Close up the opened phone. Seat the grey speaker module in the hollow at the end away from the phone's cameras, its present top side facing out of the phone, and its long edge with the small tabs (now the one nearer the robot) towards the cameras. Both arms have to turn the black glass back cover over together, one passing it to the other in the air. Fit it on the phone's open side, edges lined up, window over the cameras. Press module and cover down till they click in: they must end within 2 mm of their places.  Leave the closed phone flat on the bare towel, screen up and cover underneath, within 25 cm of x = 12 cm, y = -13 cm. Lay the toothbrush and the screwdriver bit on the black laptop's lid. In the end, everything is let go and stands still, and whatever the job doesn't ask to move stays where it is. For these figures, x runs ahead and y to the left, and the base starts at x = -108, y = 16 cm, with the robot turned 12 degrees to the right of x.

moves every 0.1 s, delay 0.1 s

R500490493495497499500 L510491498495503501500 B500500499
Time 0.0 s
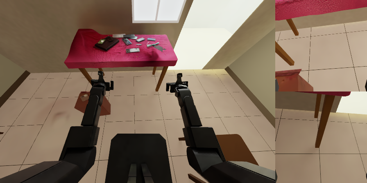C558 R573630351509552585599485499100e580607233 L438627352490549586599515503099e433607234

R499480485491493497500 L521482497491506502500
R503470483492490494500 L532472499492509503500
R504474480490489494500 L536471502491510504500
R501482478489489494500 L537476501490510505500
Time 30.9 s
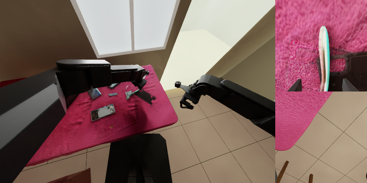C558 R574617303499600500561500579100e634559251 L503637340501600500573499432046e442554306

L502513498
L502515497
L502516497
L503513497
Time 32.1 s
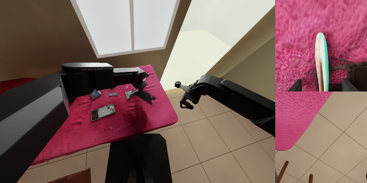C558 R574617303499600500561500579100e634559251 L504642340501600499573499432046e444556305

hold
hold
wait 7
L501502499500500500460
L501502499500500500460
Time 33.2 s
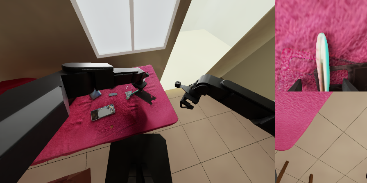C558 R574617303499600500561500579100e634559251 L504642340501600500573499432031e444557305

L501502499500501500476
L500501500
hold
hold
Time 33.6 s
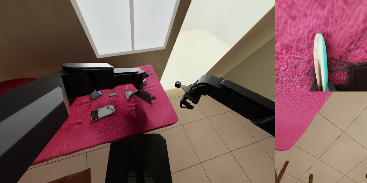C558 R574617303499600500561500579100e634559251 L504642340501600499573499432009e443556305

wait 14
L499497500
L499492500
L492482497500504499500
L484472497501509499500
L470472498501513499500
L468478495501516499500
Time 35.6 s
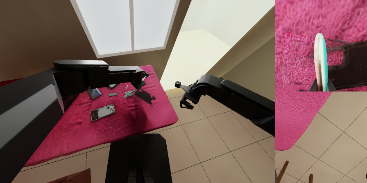C558 R574617303499600500561500579100e634559251 L499634338501600499564499423009e436552305

L466486491501516500500
L466487490501517500500
L466487491500517499500
L465488493501517499500
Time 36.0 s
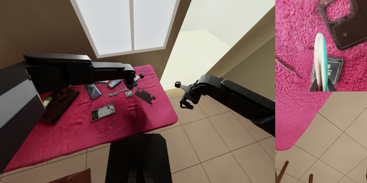C558 R574617303499600500561500579100e634559251 L485630333501600498541498409009e423544303

L464489493501517500500
L464490491500517500500
L465491492501516499500e470489486
L464491492501516499500e470490485
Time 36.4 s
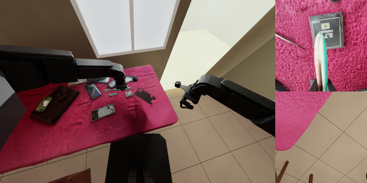C558 R574617303499600500561500579100e634559251 L470627329499600499514499401009e412538300

L466492491500516499500
L467490493501516499500
L467490494501516499500
L464492492501516500500
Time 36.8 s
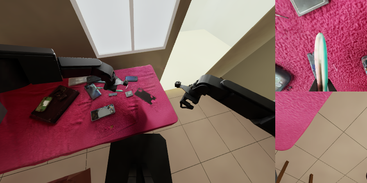C558 R574617303499600500561500579100e634559251 L457625325501600499488499401009e402533294

L464494492501516500500
L466493490500516499500
L466493491500516499500
L467493491500516499500e477497478
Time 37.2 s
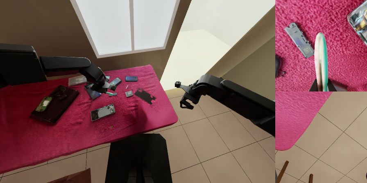C558 R574617303499600500561500579100e634559251 L442624321499600499461499408009e394529288

L468493491501516499500e477498477
L472493491501515496500
L471497484499517498500
L470496485499517499500
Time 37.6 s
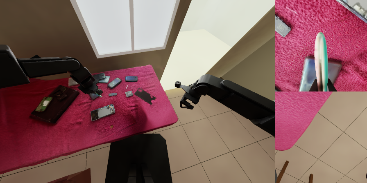C558 R574617303499600500561500579100e634559251 L427623318499600500438500421009e387526281

L470496486499517499500
L470494489501517498500
L468496487500517499500
L467497484499516499500
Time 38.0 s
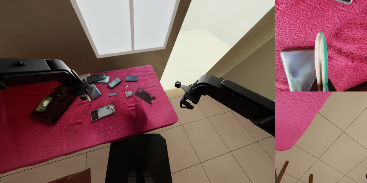C558 R574617303499600500561500579100e634559251 L413622314499600500419499442009e381521273

L467498486500516499500e482494472
L466497486500516500500e481499468
L468499485500515498500
L469502484499516498500
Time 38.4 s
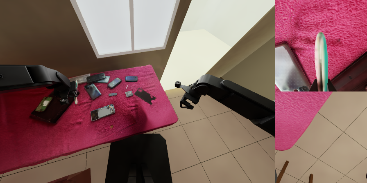C558 R574617303499600500561500579100e634559251 L400621310500600501405501467009e375517264

L462502485499515500500
L458498493502514501500e486503467
L456498493502513501500e487506467
L459503489500512499500
